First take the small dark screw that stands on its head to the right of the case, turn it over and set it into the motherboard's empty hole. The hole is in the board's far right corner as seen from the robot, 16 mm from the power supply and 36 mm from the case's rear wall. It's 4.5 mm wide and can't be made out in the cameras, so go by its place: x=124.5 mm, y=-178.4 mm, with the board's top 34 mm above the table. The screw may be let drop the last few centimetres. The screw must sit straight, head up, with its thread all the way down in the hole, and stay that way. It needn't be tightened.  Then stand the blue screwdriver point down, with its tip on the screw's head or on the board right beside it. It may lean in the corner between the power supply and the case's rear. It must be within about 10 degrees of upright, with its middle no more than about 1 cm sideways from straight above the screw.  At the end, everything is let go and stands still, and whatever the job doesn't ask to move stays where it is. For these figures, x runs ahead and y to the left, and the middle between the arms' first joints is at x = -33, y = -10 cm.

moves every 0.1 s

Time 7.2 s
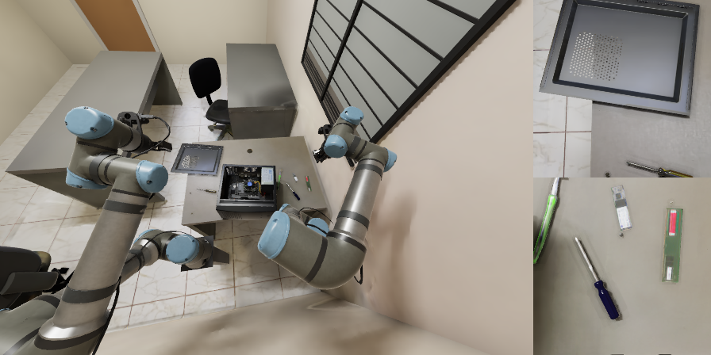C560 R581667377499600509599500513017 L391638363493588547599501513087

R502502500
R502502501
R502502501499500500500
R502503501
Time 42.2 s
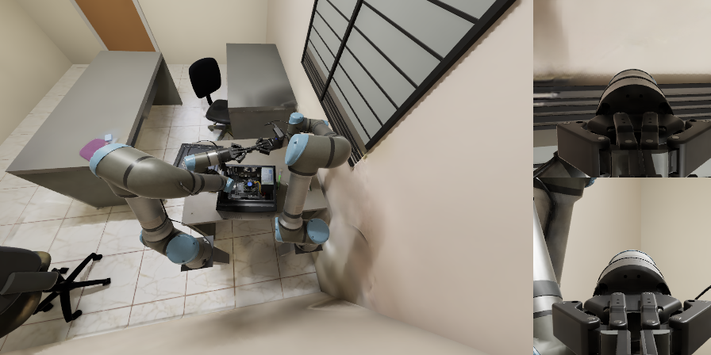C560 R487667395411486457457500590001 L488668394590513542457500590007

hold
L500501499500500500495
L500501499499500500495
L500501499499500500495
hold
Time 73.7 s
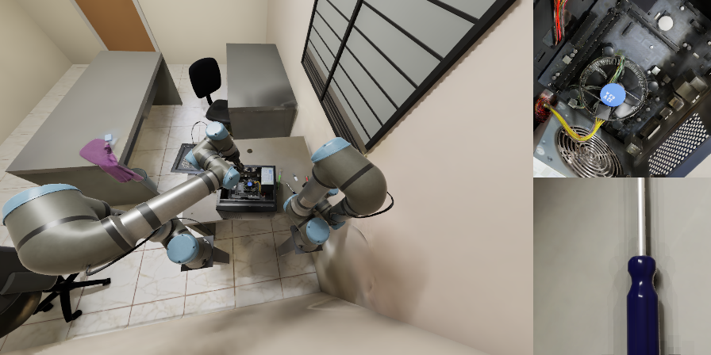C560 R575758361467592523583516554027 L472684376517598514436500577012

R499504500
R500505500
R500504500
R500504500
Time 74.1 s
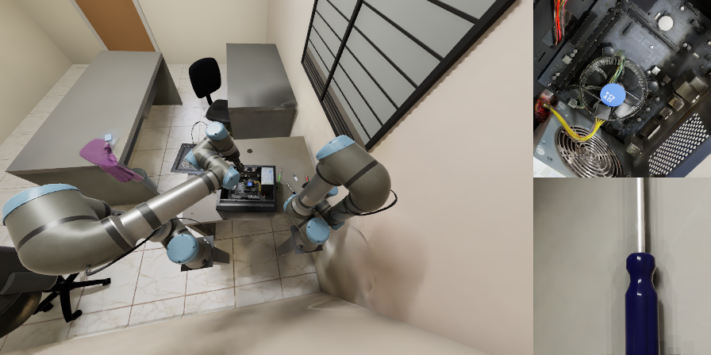C560 R575760361467592523583516554027 L472684376517598514436500577012

R499503500
R499503500
R499502500
R500502500
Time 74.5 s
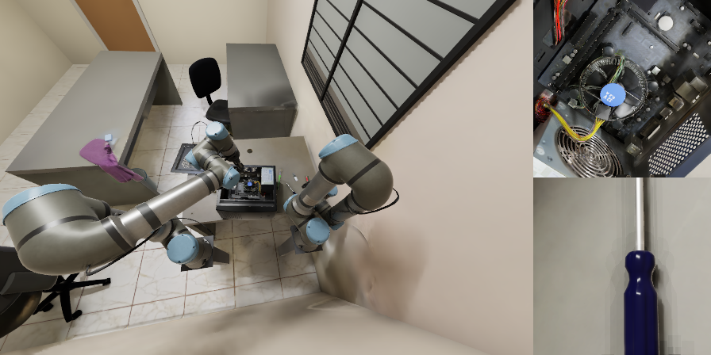C560 R575761361467592523583516554027 L472684376517598514436500577012

R500502500
R499502500
R499502500
R499503500
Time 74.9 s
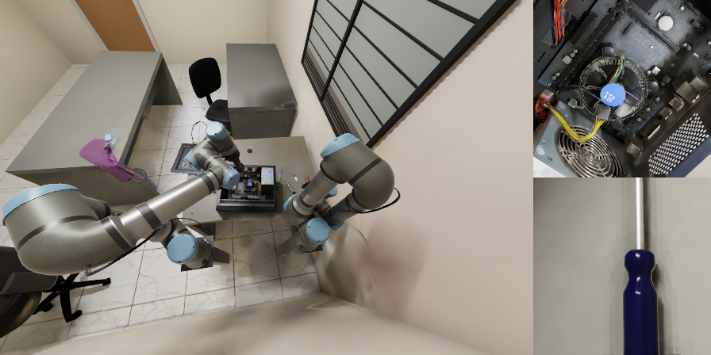C560 R575762361467592523583516554027 L472684376517598514436500577012

R500503500
R500503500
R500502500
R499502501
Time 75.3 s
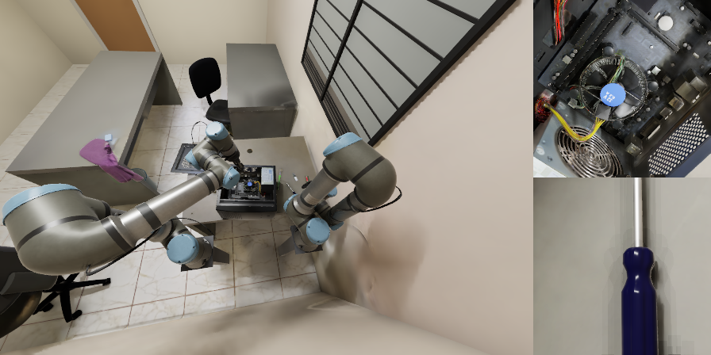C560 R575763361467592523583516554027 L472684376517598514436500577012

hold
hold
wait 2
R500500500
R500501500
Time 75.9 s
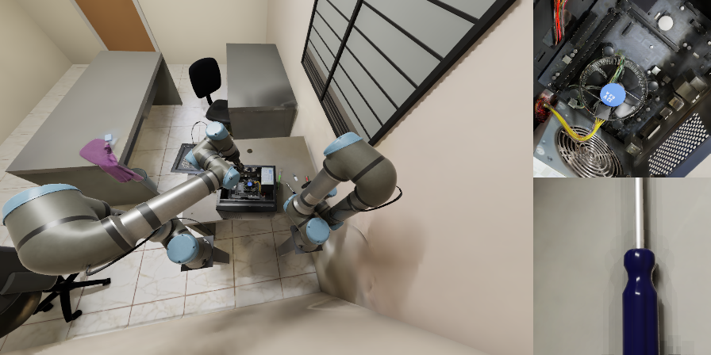C560 R575763361467592523583516554027 L472684376517598514436500577012

hold
R500502500
hold
hold
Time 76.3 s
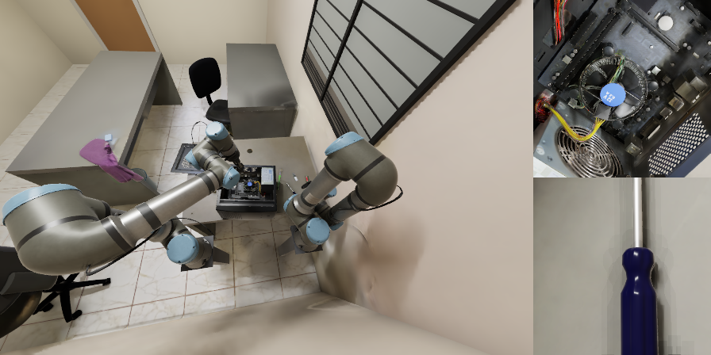C560 R575763362467592523583516554027 L472684376517598514436500577012

R500501500
hold
hold
hold
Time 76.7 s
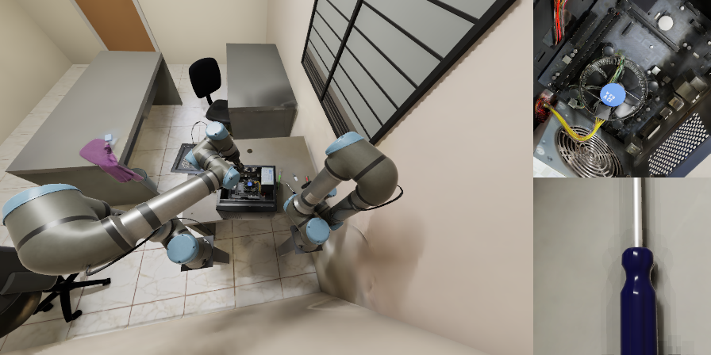C560 R575764362467592523583516554027 L472684376517598514436500577012

hold
hold
R500500500500500500473
R500500500500500500473
R500500500500500500475
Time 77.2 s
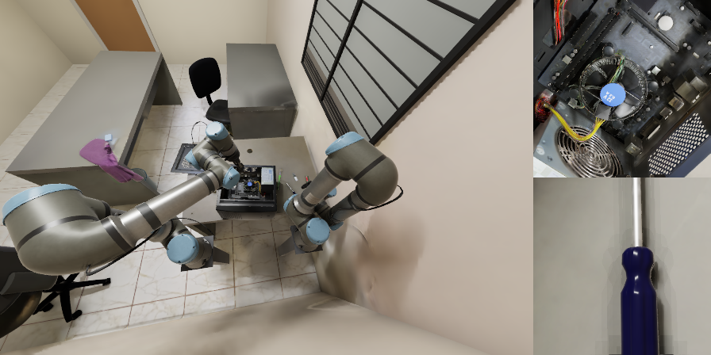C560 R575764362467592523583516554019 L472684376517598514436500577012

R500500500500500500481
R500500500500500500481
R500500500500500500481
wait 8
R499478506498500498490
R497456512496500497490
R492439518492500493490
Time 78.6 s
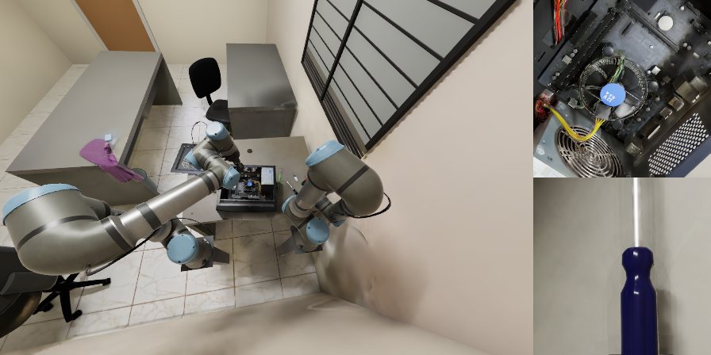C560 R574754364469593520583516553020 L472684376517598514436500577012

R486441517490500492490
R481442518488499491490
R480442517487499491490
R478442518486499491490
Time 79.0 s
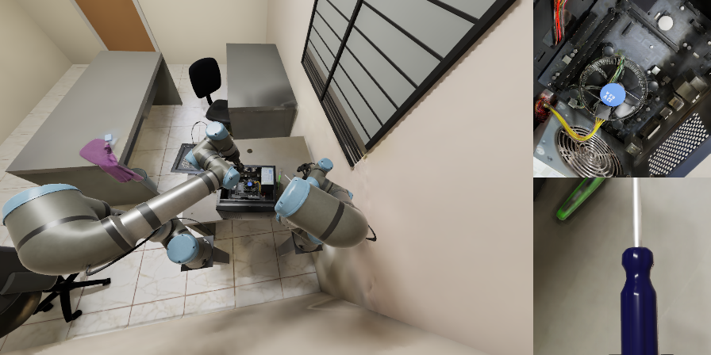C560 R567733370480598504584515551020 L472684376517598514436500577012

R478442517487499491490
R478443518487499491490
R478443517487499491490
R477443517486499490490
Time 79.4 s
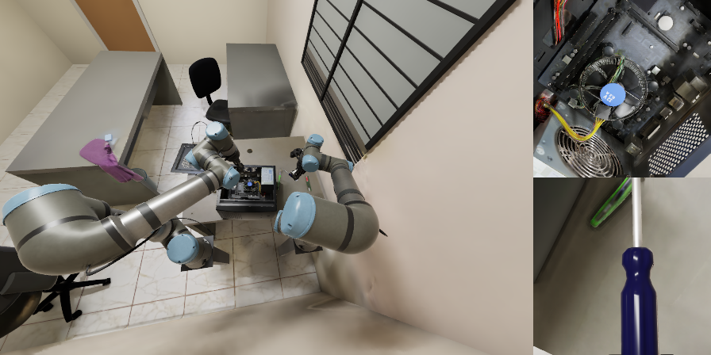C560 R559712376491599487586514550019 L472684376517598514436500577012

R477443517487499491490
R476447517486499490490
R475451516486499490490
R472458515485499489490
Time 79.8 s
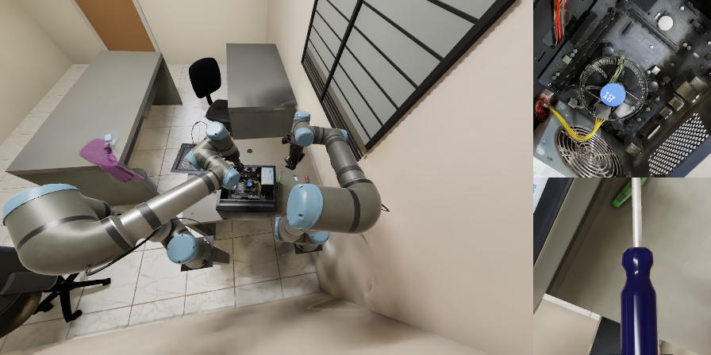C560 R550692382504595469587512549020 L472684376517598514436500577012

R470464514485499490490
R475477511487499492490
R481487507491499494490
R486493504493499495490
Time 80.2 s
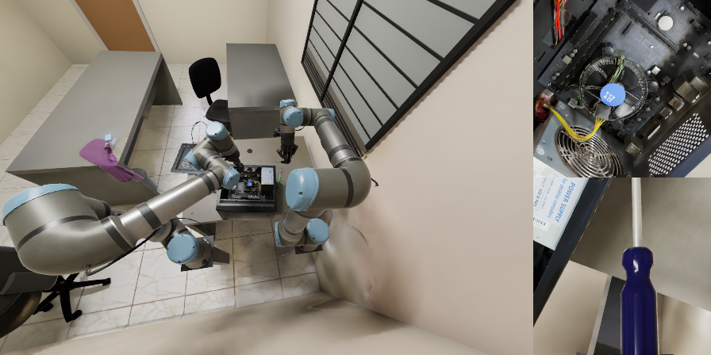C560 R541684386513589456587511548020 L472684376517598514436500577012

R486492505494499495490
R487493505494500496490
R490494504495500497490
R489496503495500497490
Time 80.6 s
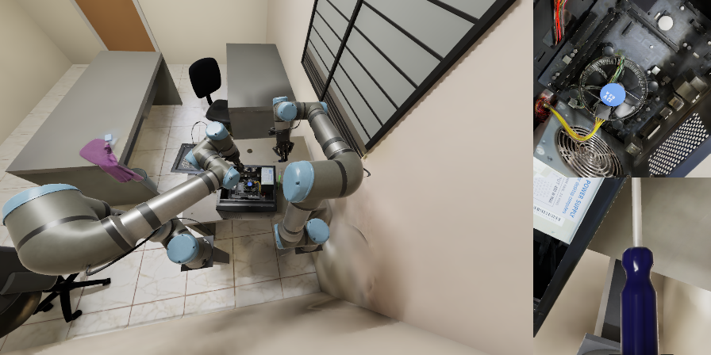C560 R537682387518584449587510547020 L472684376517598514436500577012

R487496504494499496490
R485496505494499495490
R485496505493499495490
R485496504493500495490
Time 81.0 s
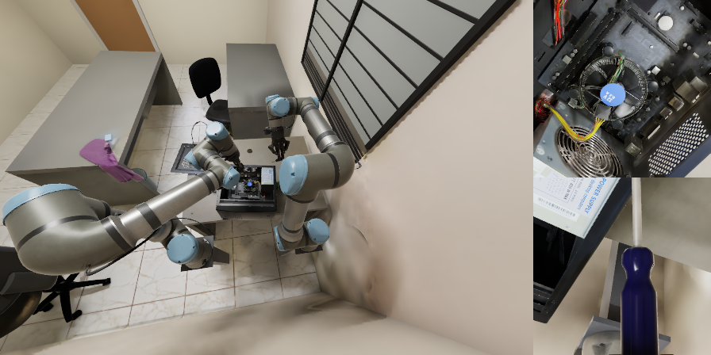C560 R531681389523579443588509547020 L472684376517598514436500577012

R488497503494500496490
R488497503495500496490
R487497504495499496490
R484496505494499496490
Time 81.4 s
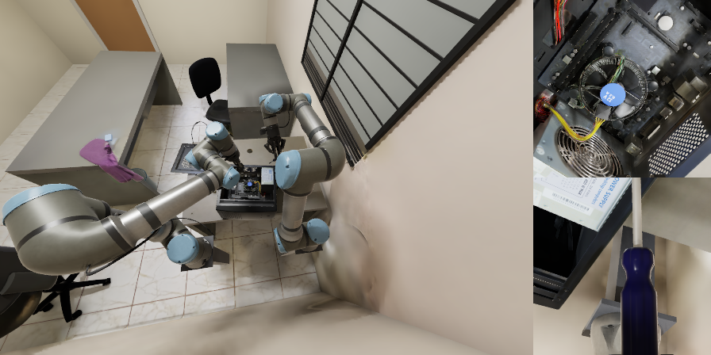C560 R526680390527573437588508547020 L472684376517598514436500577012

R484496505493499496490
R485496504493500495490
R488497503495500496490
R488497503495500496490
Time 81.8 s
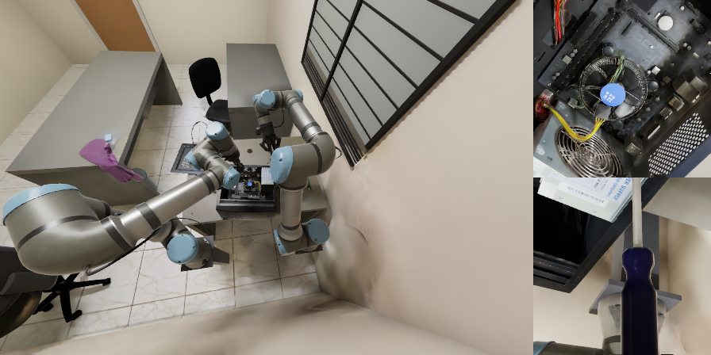C560 R522679392531566432588507547020 L472684376517598514436500577012

R487497504494499496490
R484496505493499495490
R484496504493499496490
R484496504493500496490
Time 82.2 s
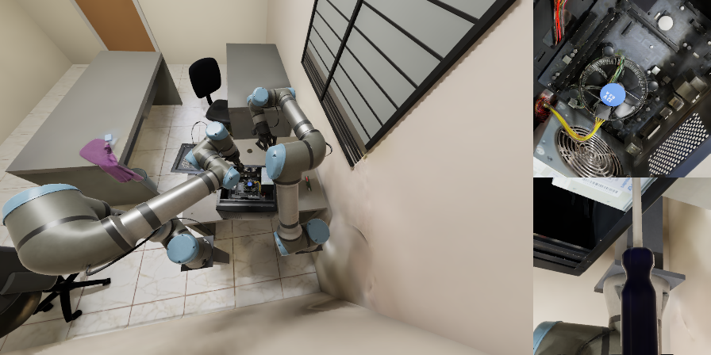C560 R516677393535559427588506547020 L472684376517598514436500577012

R488498503495500497490
R488498504495500496490
R487497503494499496490
R484497504493499495490
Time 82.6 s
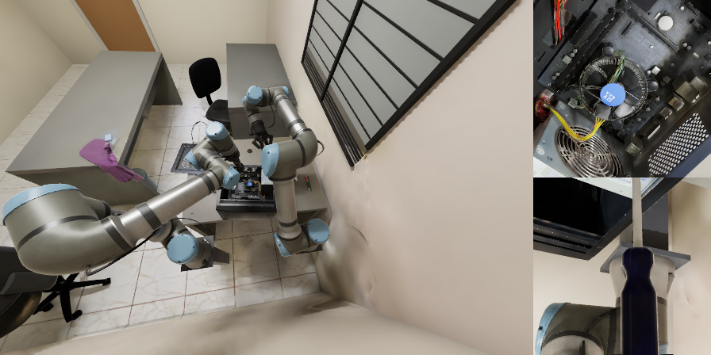C560 R511676394538551423588505547020 L472684376517598514436500577012

R484497504493499495490
R484497505493500495490
R488498503495500497490
R490503502496500497490
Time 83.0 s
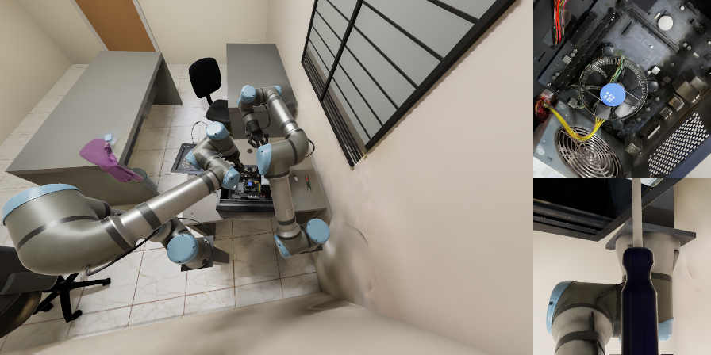C560 R506676396541543420588504547020 L472684376517598514436500577012

R490507502496499497490
R488510503495499496490
R488510503495500497490
R492507502497500498490
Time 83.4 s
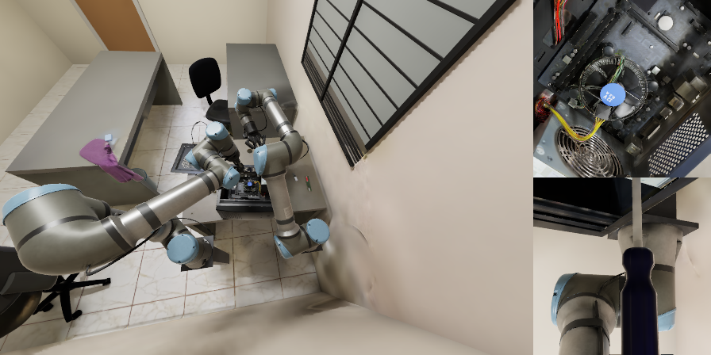C560 R503679397543537418588504547020 L472684376517598514436500577012

R495509501
R498512499
R499517499
R499517499499500499490
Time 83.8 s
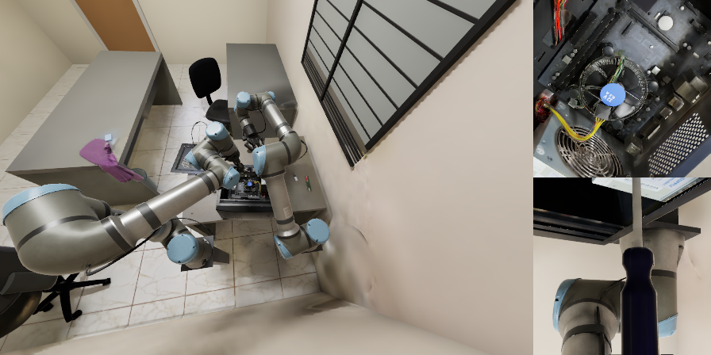C560 R502684397543536417588503548020 L472684376517598514436500577012

R499516499
R498516499
R498517499
R498512500
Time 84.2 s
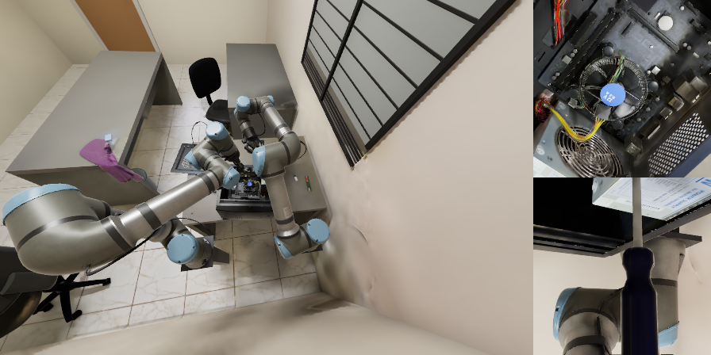C560 R501689397543535417588503548020 L472684376517598514436500577012

R499512499
R500513499
R500517499
R499516499
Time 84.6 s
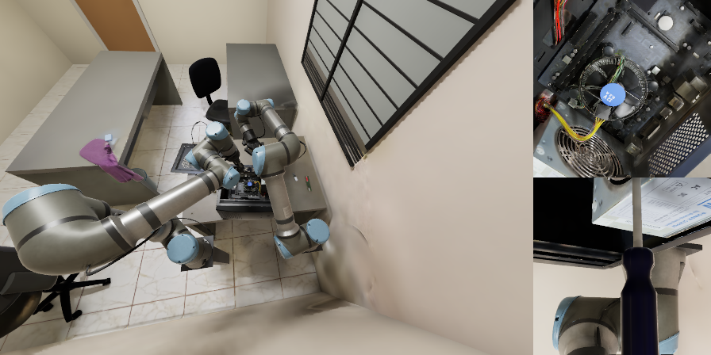C560 R501694396543535417588503548020 L472684376517598514436500577012

R499517499
R499517499
R500517499
R500516499
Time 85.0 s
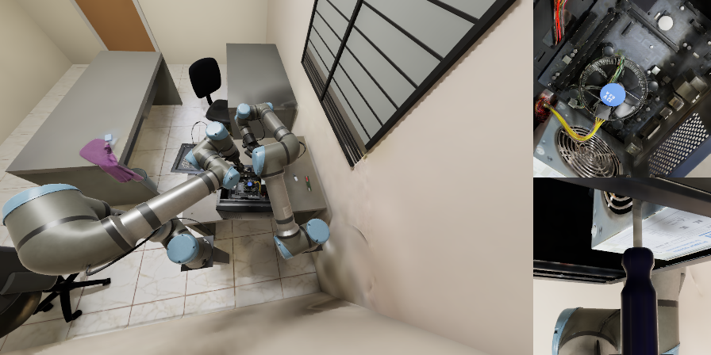C560 R501700396543535417588503548020 L472684376517598514436500577012

R500510499
R499509500
R499510499
R499512499
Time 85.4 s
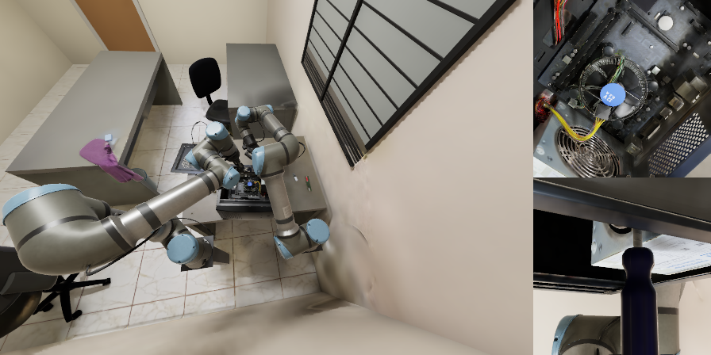C560 R501704396543535417588503548020 L472684376517598514436500577012

R500511499
R500510500
R500509499
R500508499
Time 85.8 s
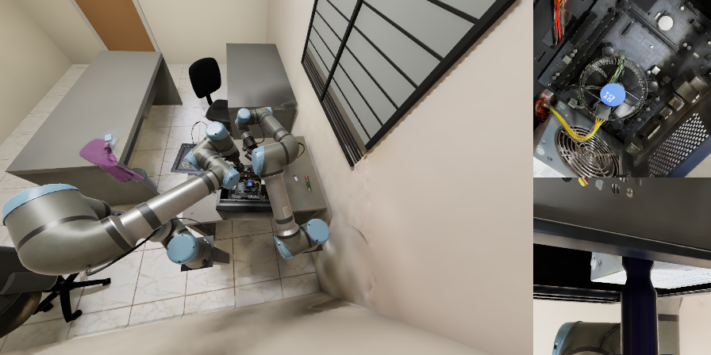C560 R501707396543535417588503548020 L472684376517598514436500577012

R500507499
R499507500
R499506500
R499506500
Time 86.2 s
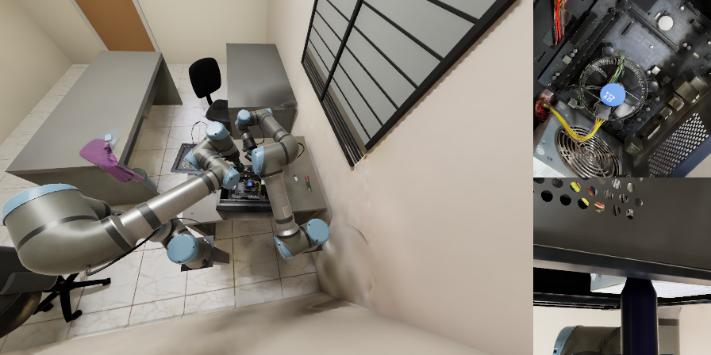C560 R501709396543535417588503548020 L472684376517598514436500577012

R500505499
R500505499
R500504499
R499503500
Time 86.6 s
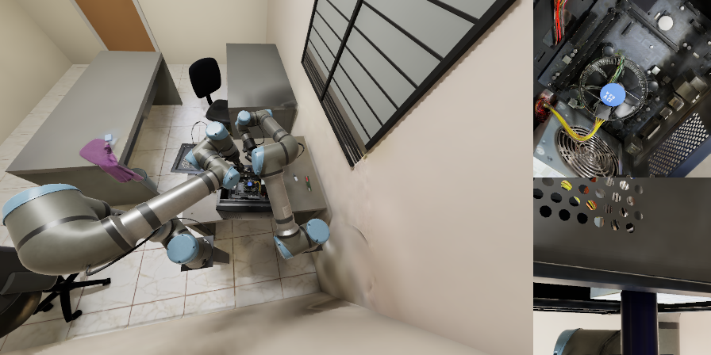C560 R501711396543535417588503548020 L472684376517598514436500577012

R499503500
R499503499
R500503500
R500503499
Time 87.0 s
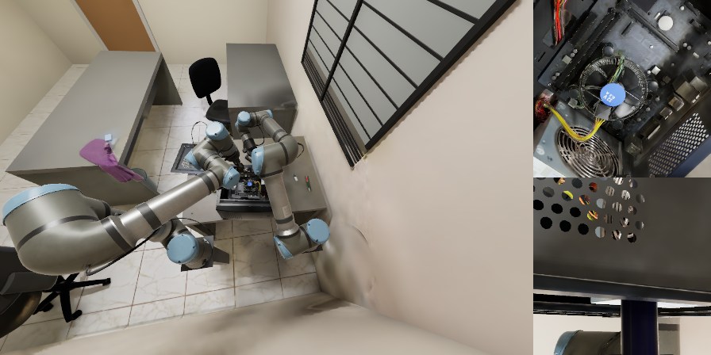C560 R501712396544535417588503548020 L472684376517598514436500577012

R500503500
R500503500
R500503500
R500503500
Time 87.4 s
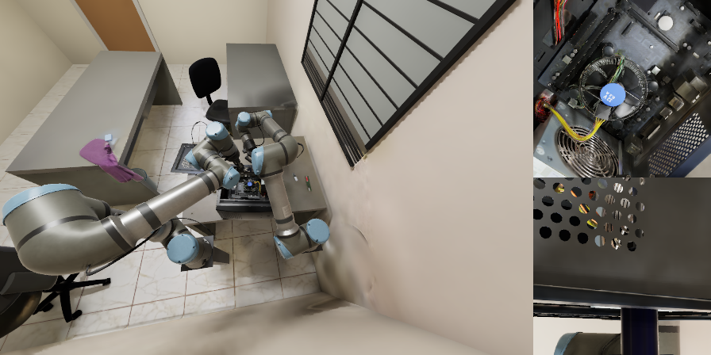C560 R501713396544535417588503548020 L472684376517598514436500577012

R500503500
R500503500
R500502499
hold
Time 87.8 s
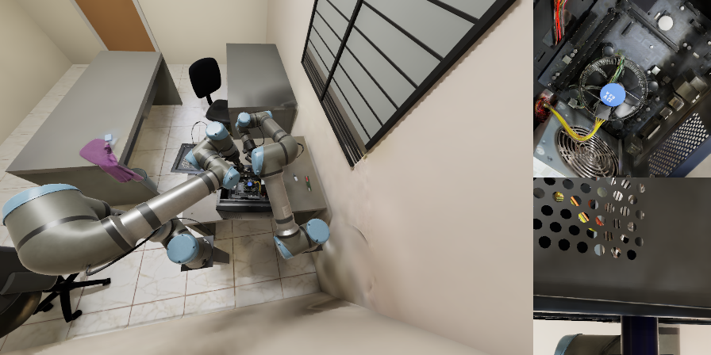C560 R501714396544535417588503548020 L472684376517598514436500577012

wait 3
R500501500
R500502500
R501503500
R501503500
R501503500
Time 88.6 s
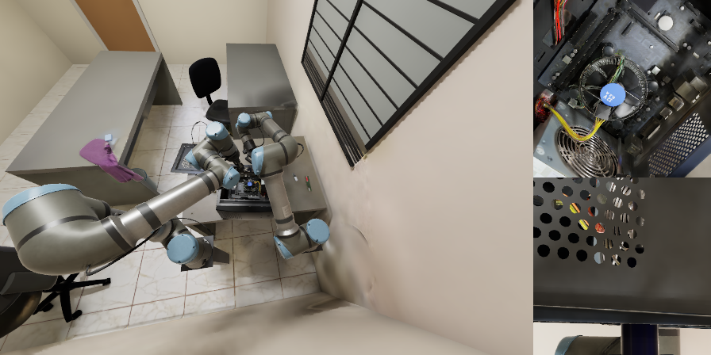C560 R501714395544535417588503548020 L472684376517598514436500577012

R501502500
R501503500
R501503500
R501504500
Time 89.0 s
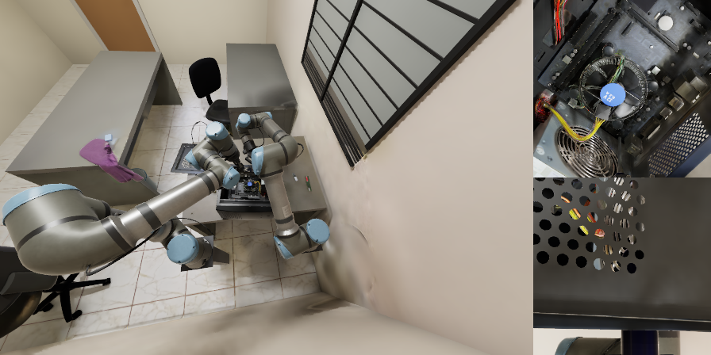C560 R501715395544535417588503548020 L472684376517598514436500577012

R501504500
R501504500
R501503500
R501503500
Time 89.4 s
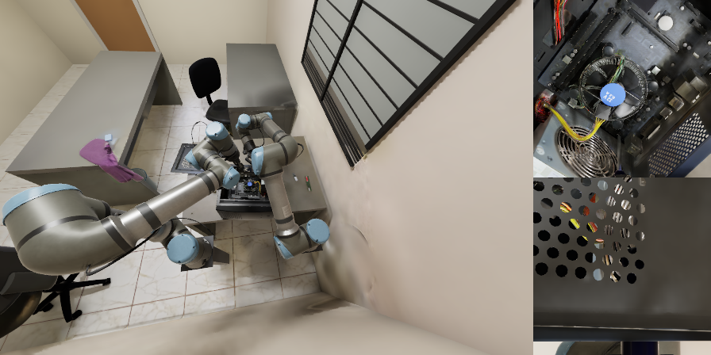C560 R501716395544535417588503548020 L472684376517598514436500577012

R501503501
R501503501
R501503501
R501502501
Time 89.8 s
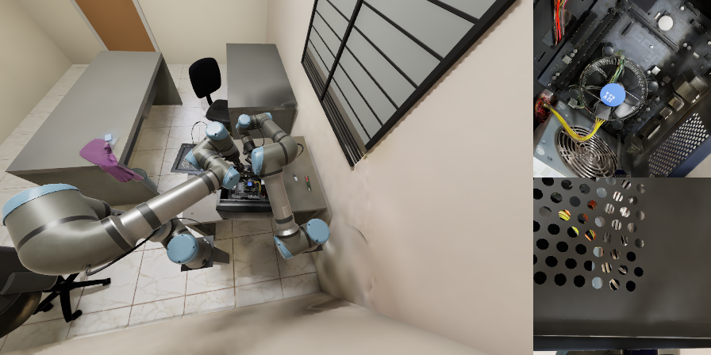C560 R501717395544535417588503548020 L472684376517598514436500577012

R501502500
R501502500
R500502500
hold
R500502501
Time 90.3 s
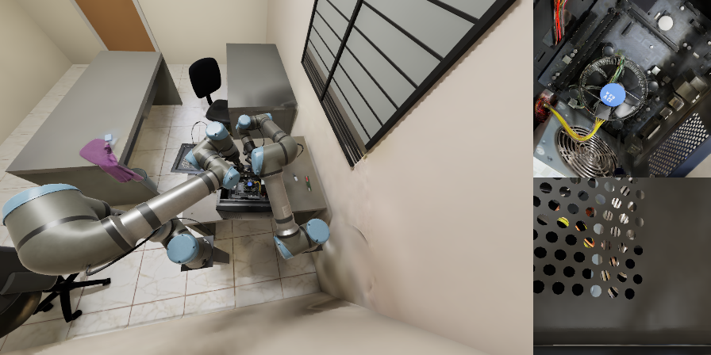C560 R501718395544535417588503548020 L472684376517598514436500577012

hold
hold
R500501500
hold
R500501500
R500501500
hold
R500502500
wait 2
R500502500
hold
R500500500
hold
R500499500
R500498500
R500497500
R500497500
R500498500
R500498501
R500498501
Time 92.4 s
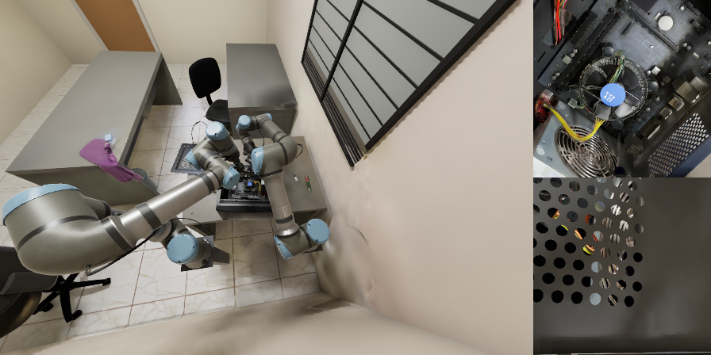C560 R501718395544535417588503548020 L472684376517598514436500577012

R500498501500500500514
R500499500500500500507
R500499500500500500507
hold
